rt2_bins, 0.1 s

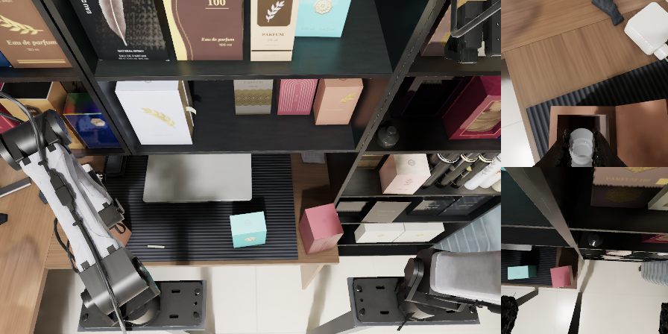R 276 -272 769, 47 0 -88, 0 -100 0, 94. L 267 478 188, 24 56 -79, 93 -36 2, 16. Camera -88 49 1132, 47 -1 -89, -2 -100 0

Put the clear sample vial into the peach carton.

0 128 128 128 128 128 128 0 129 129 123 129 127 128 224
